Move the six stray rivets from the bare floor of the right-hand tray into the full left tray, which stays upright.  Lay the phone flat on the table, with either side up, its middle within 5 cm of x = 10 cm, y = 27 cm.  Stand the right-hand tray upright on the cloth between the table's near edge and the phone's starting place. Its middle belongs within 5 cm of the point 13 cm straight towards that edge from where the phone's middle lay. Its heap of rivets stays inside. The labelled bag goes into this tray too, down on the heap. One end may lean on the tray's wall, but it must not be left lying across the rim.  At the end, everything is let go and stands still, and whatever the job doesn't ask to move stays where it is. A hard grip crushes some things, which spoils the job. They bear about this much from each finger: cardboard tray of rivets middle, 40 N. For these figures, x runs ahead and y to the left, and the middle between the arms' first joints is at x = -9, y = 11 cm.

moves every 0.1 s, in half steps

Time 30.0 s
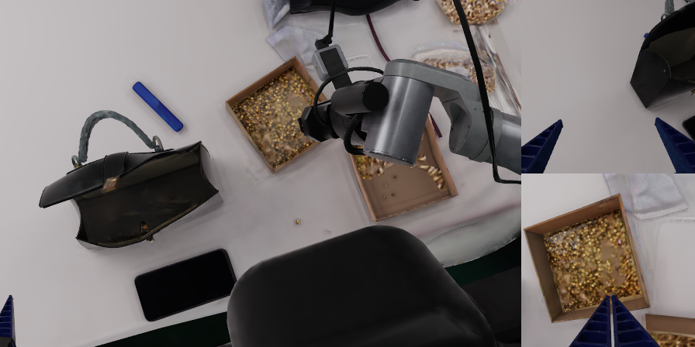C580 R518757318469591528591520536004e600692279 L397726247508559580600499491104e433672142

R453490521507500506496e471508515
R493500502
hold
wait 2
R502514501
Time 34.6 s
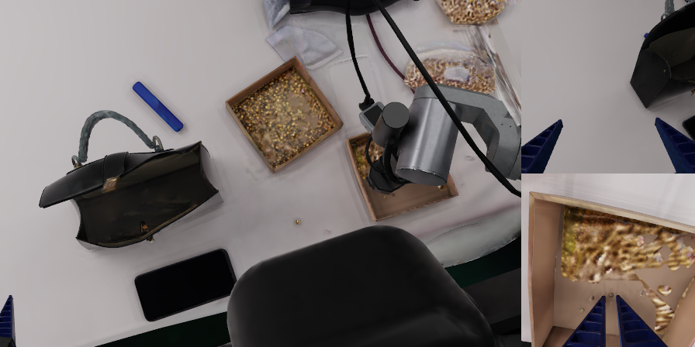C580 R556773294500600501585500553013e611686274 L397726247508559580600499491104e433672142

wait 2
R501502498
R502504499
R502504501500500500487
R500504500500500500487
R506504502
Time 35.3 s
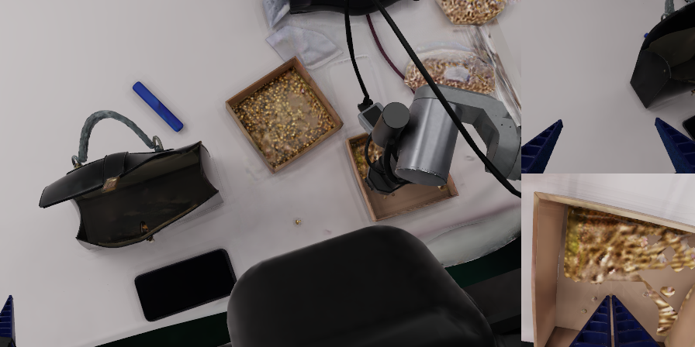C580 R555773293499600500585501553004e611686274 L397726247508559580600499491104e433672142

R506502502
R506502502
R506502502
R506490502
R506478502
R501470502
R497470503
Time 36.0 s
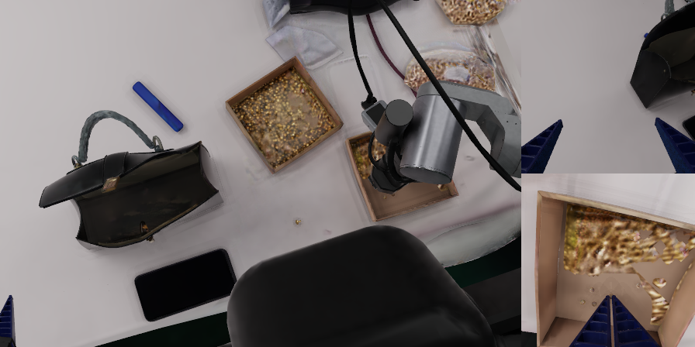C580 R556770293500600500585500553004e612685274 L397726247508559580600499491104e433672142

R498474501
R498472501
R499470502
R499468502
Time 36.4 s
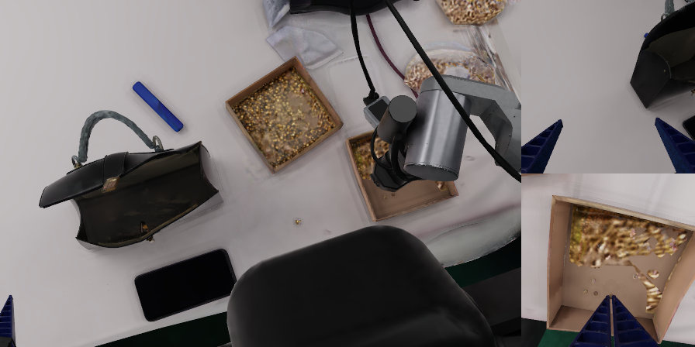C580 R556764294500600500585500553004e613682275 L397726247508559580600499491104e433672142

R499470502
R497474503
R498484501e503480511
R499494502e502484509
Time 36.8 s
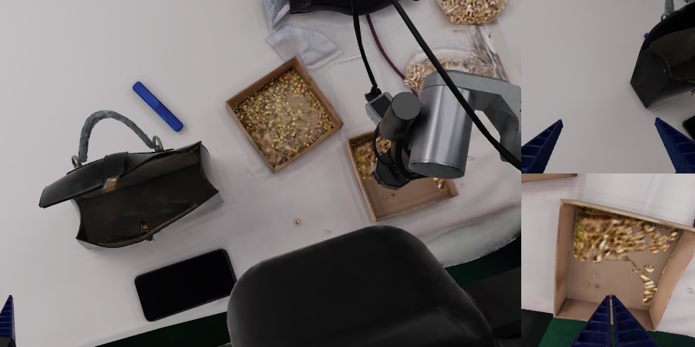C580 R556759294500600500585500553004e613679277 L397726247508559580600499491104e433672142

hold
hold
hold
R471502515504500507497e491508504
R405510554514504524497e468532512
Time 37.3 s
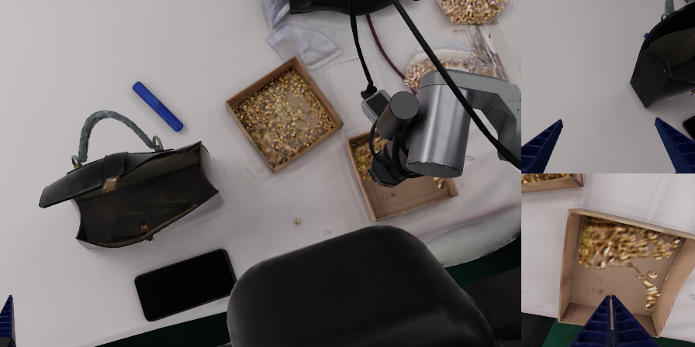C580 R550760297495600504585502553005e611681278 L397726247508559580600499491104e433672142

R336510590524506541496e442558518
R304498602527506548496e424564522
R320484588524504543496e423554519
R382482556516502527496e448534511
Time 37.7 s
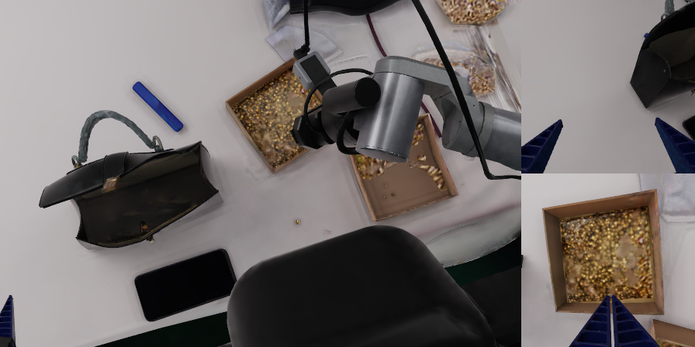C580 R514759315465591521583519552005e598691281 L397726247508559580600499491104e433672142

R453492521506502510496e478512505
R492500506
hold
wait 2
R501512502
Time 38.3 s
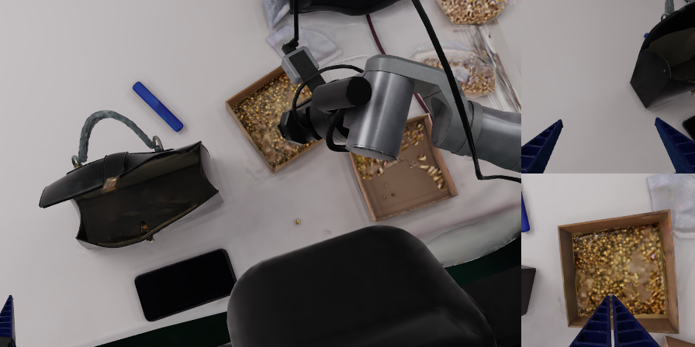C580 R510758317463590523583521552005e596693282 L397726247508559580600499491104e433672142

R502524501
R501530498
R501530498
R501530498
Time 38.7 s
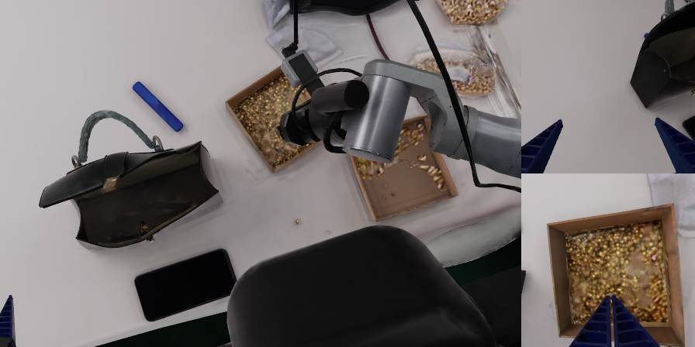C580 R510763317463590523583521552005e595695281 L397726247508559580600499491104e433672142

R501532496
R501530496
R501518498
R501510498500500500514
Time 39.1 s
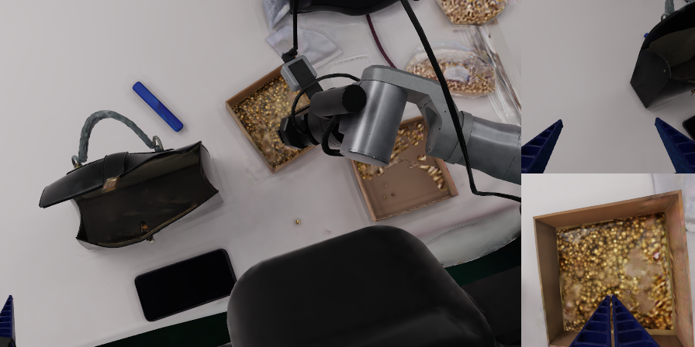C580 R511768317463590523583521552006e595696279 L397726247508559580600499491104e433672142

R500508500500500500510
R501494498500500500506
R501478498
R498470499
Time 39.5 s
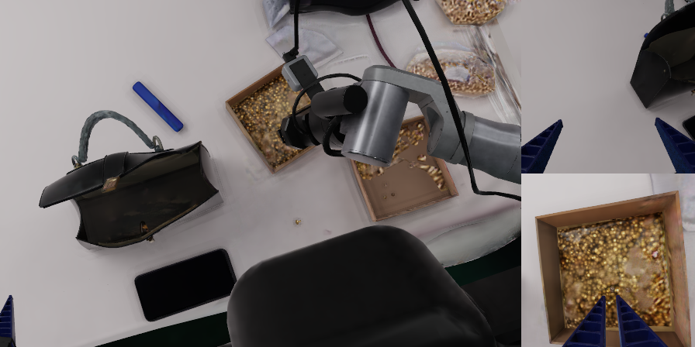C580 R511767317463590523583521552013e595696279 L397726247508559580600499491104e433672142

R498468501
R498468499
R498468499
R498468501
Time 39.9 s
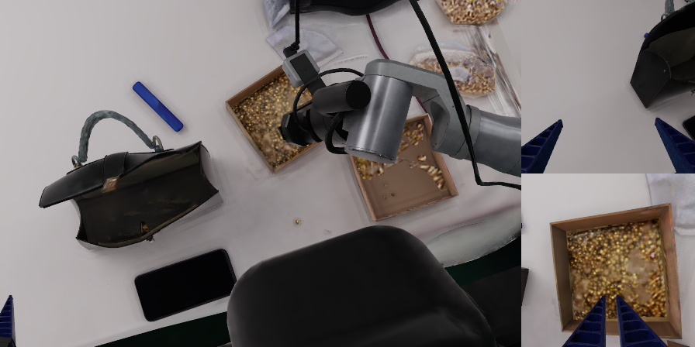C580 R511761317463590523583521552013e596694281 L397726247508559580600499491104e433672142

R498474501
R498486501
R498494499
hold
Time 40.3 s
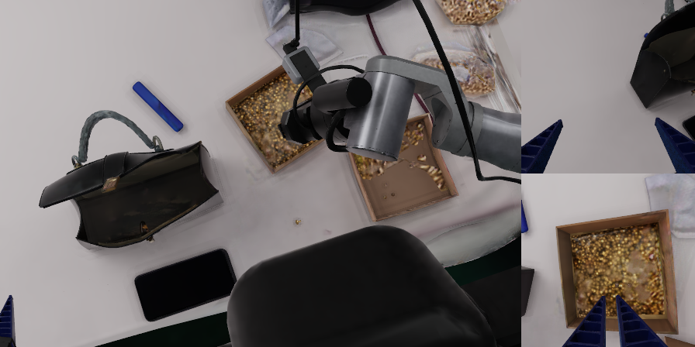C580 R511758317463590524583521552013e597692282 L397726247508559580600499491104e433672142

hold
R547506469493494486500e521486499
R659518397477480455500e564454492
R742510340466468433500e590428480
R705492363471472445500e571436481
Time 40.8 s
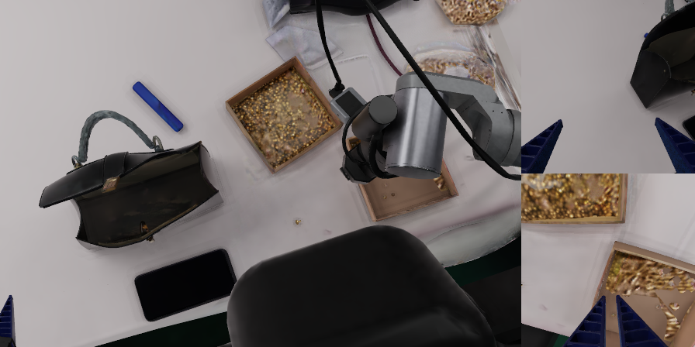C580 R545760295493600504579503562013e608684280 L397726247508559580600499491104e433672142

R586490438488486476500e529470491
R516496486497498495500
R499500498
hold
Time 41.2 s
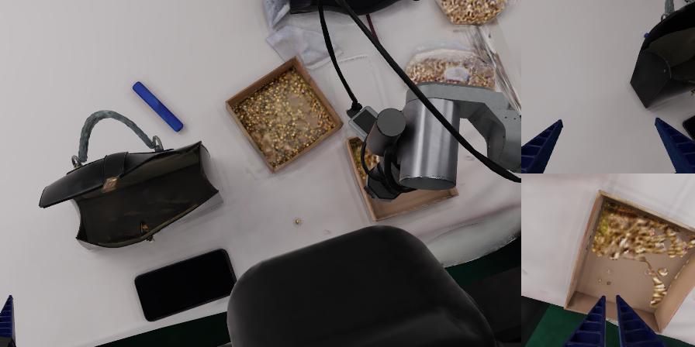C580 R552759290500600500577500564013e611680279 L397726247508559580600499491104e433672142

hold
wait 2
R499528502e497512495
R499580502e490534483
R504592493e489540479
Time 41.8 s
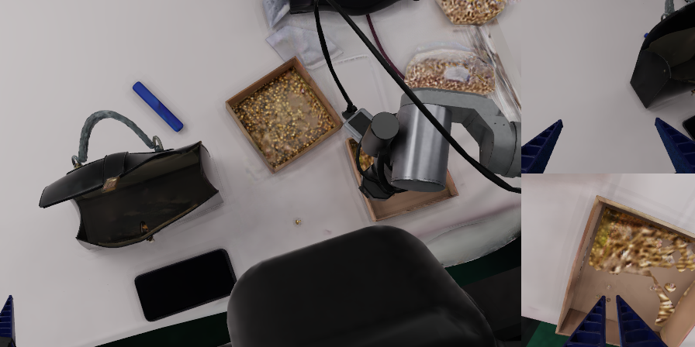C580 R551769291499600501577500564013e609684278 L397726247508559580600499491104e433672142

R507548489e495520488
R503510495
hold
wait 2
R498504499
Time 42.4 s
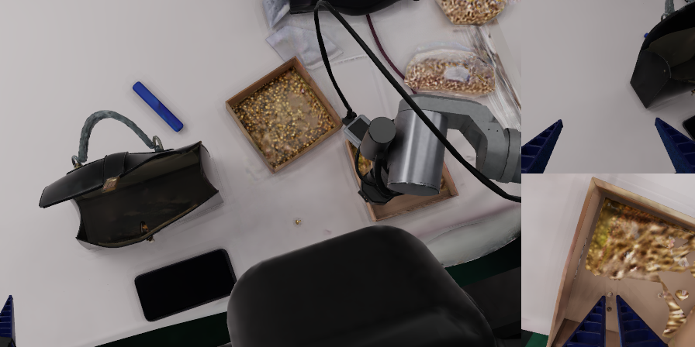C580 R552773290500600500577500564013e609686276 L397726247508559580600499491104e433672142

R499506498
R501504498500498500487
R500502500500498500487
R504502501
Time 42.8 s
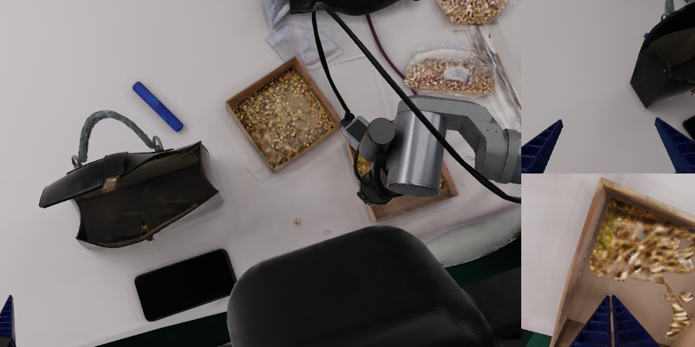C580 R551773290499600500576501565004e609686276 L397726247508559580600499491104e433672142

R504502501
R504502501
R504490501
R504478501
R498470501
R495468503
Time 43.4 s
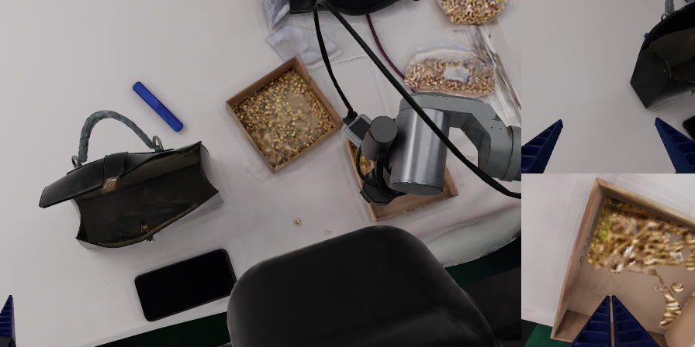C580 R552769290500600500576500564004e609685277 L397726247508559580600499491104e433672142

R498472501
R498474501
R498470501
R496468501
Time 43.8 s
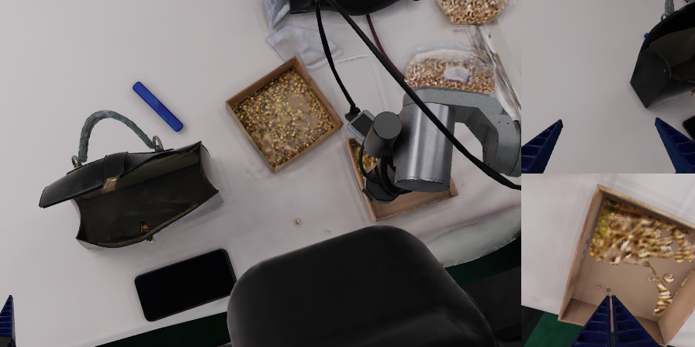C580 R552763290500600500577500564004e610682278 L397726247508559580600499491104e433672142

R496468501
R498474501
R498486501e503480511
R498494499e502484509
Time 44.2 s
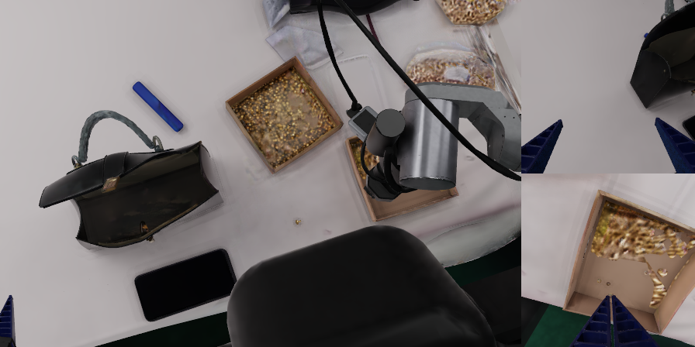C580 R552760290500600500577500564004e611679280 L397726247508559580600499491104e433672142

R498496499
R496498499
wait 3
R472502520504504507496e491510502
R409510571516516525497e471532507
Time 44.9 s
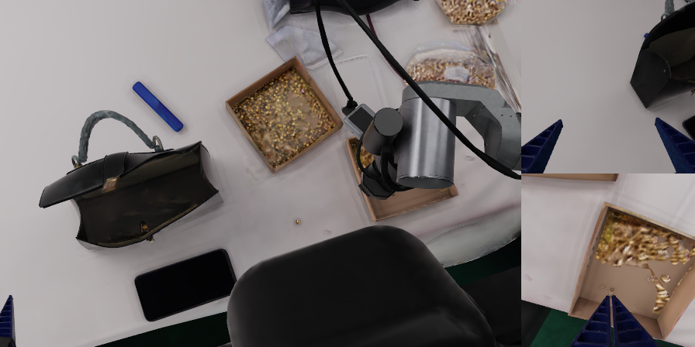C580 R546760294495600503578502562004e608681281 L397726247508559580600499491104e433672142

R349508628526530542496e445554513
R327496647527534548496e431562513
R349486634521532545497e432554509
R406486589513522528496e453534504
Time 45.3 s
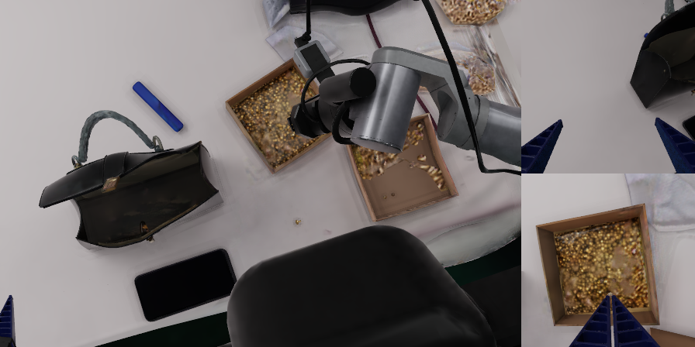C580 R514759320467591524586519546004e597691283 L397726247508559580600499491104e433672142

R468494537506510510497e481512501
R496500509
hold
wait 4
R502512501
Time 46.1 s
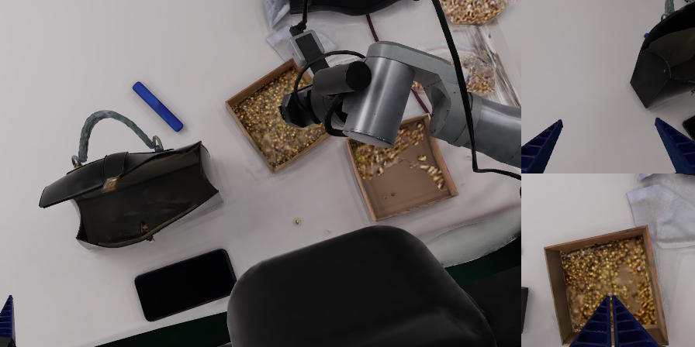C580 R512758324465590527587521544004e594693283 L397726247508559580600499491104e433672142

R502524501
R501532496
R501530496
R501530498
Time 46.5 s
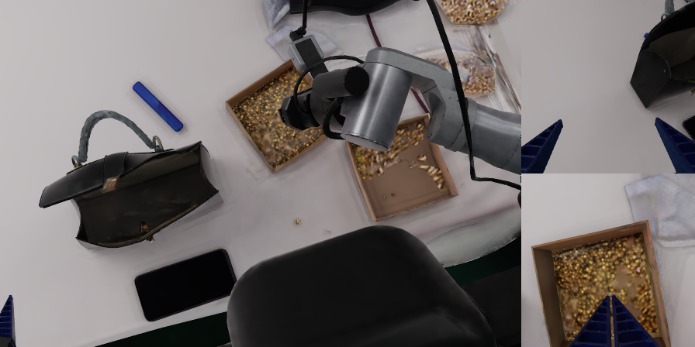C580 R512764324465590527587521544004e594695281 L397726247508559580600499491104e433672142

R501530498
R501530496
R501520496
R501510498498498499514
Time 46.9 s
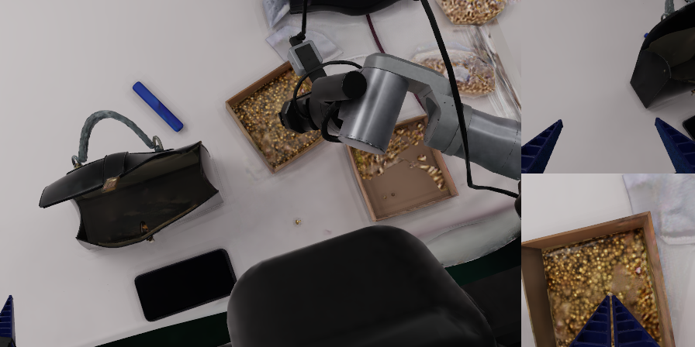C580 R512768323465590527587521544004e593696280 L397726247508559580600499491104e433672142

R498506499500498500510
R498492499500500500506
R499478498
R498468501
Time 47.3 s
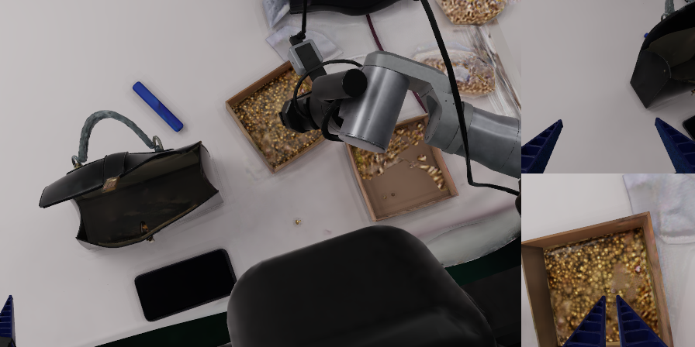C580 R512767323466590526587521544013e594696281 L397726247508559580600499491104e433672142

R498468501
R498468501
R496468499
R496468499
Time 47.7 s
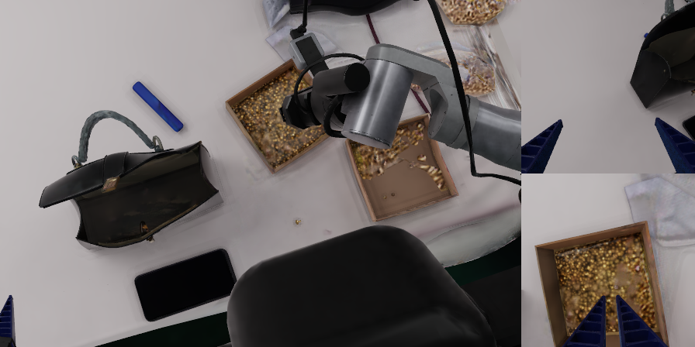C580 R512761323466590526587521544013e594694282 L397726247508559580600499491104e433672142

R498474499
R498486501
R498494499
hold
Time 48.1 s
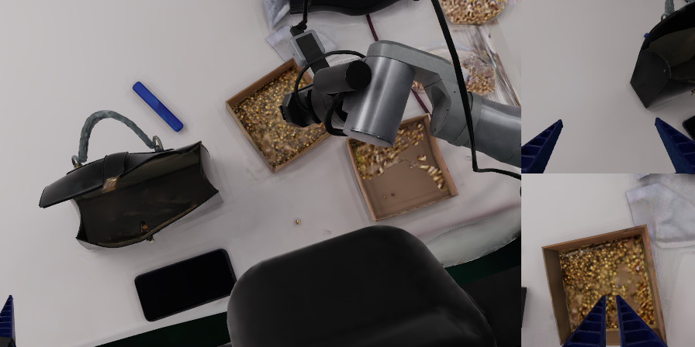C580 R512758323465590526587521544013e594693283 L397726247508559580600499491104e433672142

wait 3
R514502485501492496500e510492501
R555508448499470479500e533472500
R609516398496446462500e556450500
R648512367489432454500e571430496
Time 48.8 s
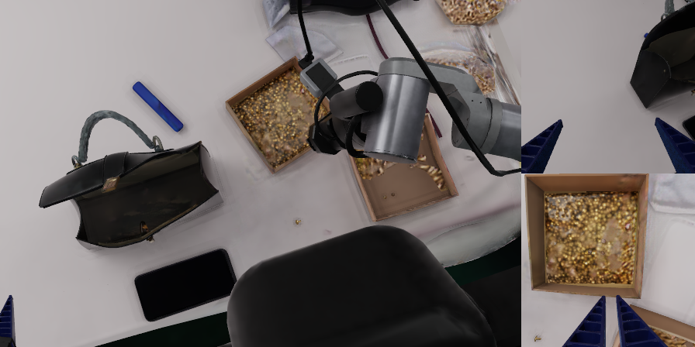C580 R529760309478596516574506567013e603685283 L397726247508559580600499491104e433672142

R667504351482432452500e569424489
R651494366480444458500e555432487
R600492410484464473500e534456490
R538494464492484492500e514482495
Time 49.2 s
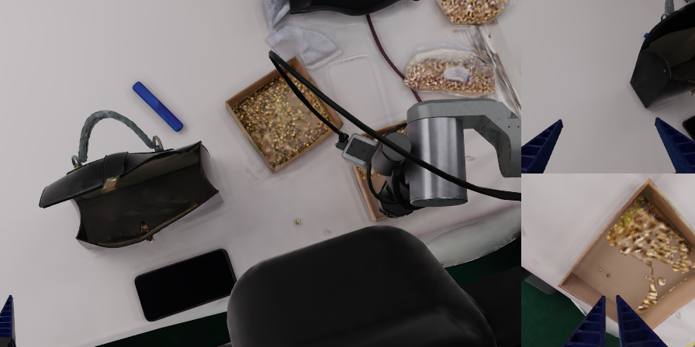C580 R554759287499600501548500588013e612673281 L397726247508559580600499491104e433672142

R506498493
hold
hold
hold
R498530499e497518495
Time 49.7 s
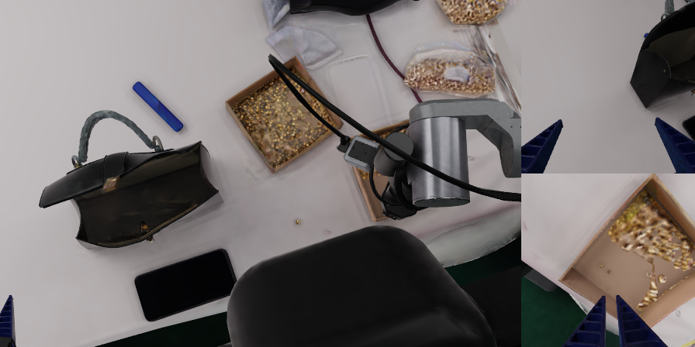C580 R555759286500600500547500588013e613673281 L397726247508559580600499491104e433672142

R498582499e489544487
R506592493e488548482
R511550490e494524490
R505512497
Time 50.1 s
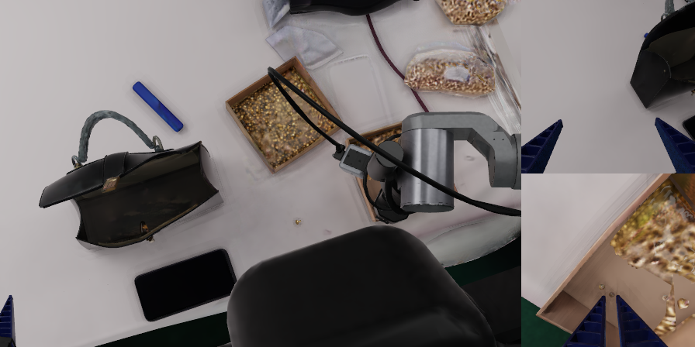C580 R555772286499600499546501589013e611680279 L397726247508559580600499491104e433672142

hold
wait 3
R502504501
R501506502
R500504500500500500487
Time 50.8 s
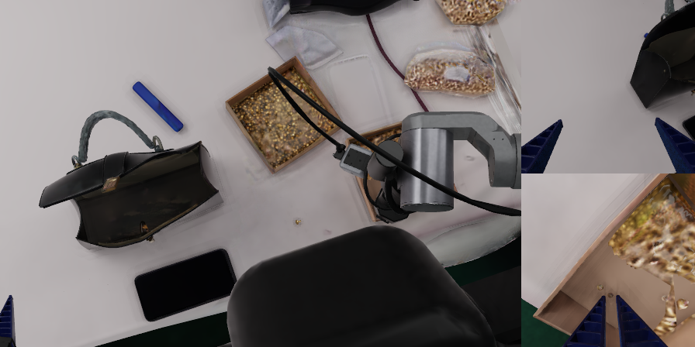C580 R555773286499600499546501589009e611680279 L397726247508559580600499491104e433672142

R500502500500500500487
R501502502502502499495
R502502501
R502502501
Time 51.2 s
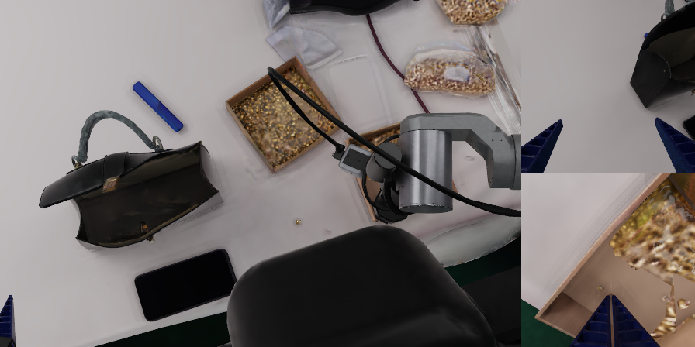C580 R555773286500600500547500588004e611680279 L397726247508559580600499491104e433672142

R502502501
R502490501
R502478501
R499470502
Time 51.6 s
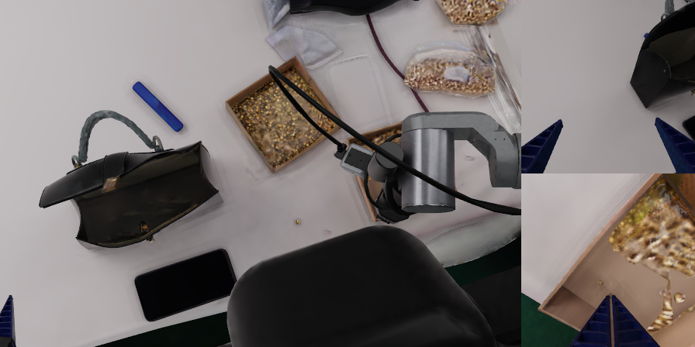C580 R555770286500600500547500588004e611679279 L397726247508559580600499491104e433672142

R498470501
R498474501
R498474501
R499472502
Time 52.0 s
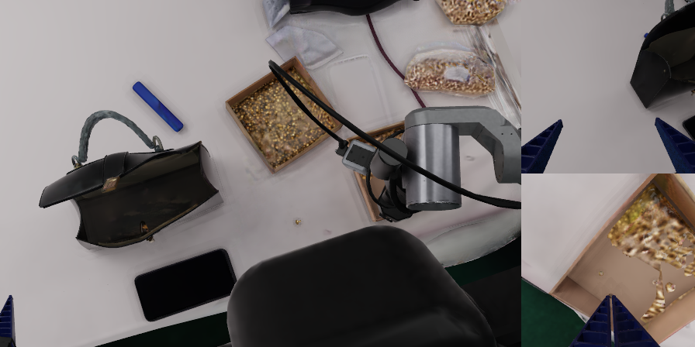C580 R555765286500600500547500588004e612676280 L397726247508559580600499491104e433672142

R500470500
R498470499
R498474501
R499486502
